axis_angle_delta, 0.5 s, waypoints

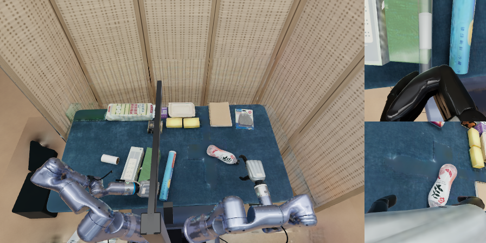R 307 -373 178, 39 53 -75, 89 -2 45, 97, tips -12 76 137, -18 158 142, -26 78 89, -36 77 70, -51 83 61. L 225 113 116, 13 15 -98, -17 -97 -17, 21, tips 19 93 112, 41 114 138, 37 73 85, 46 78 65, 62 74 56. Camera -146 -46 1272, 57 -1 -82, -2 -100 0

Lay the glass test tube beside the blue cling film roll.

right gripper: 9.7
left position: 0.6 -8.6 -0.6; rotation: 0.15 0.99 0.01 1.1; gripper: 0.0; thumb: 0.0 0.0 0.0; index: 0.0 0.0 0.0
